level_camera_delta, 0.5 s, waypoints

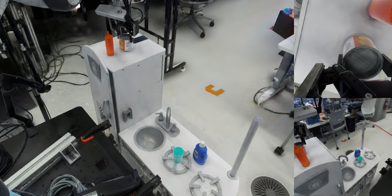R -98 480 950, 2 100 9, -88 -2 48, 65. Camera 913, 0 66 75, 100 0 0

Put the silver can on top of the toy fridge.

R506502509501503496460
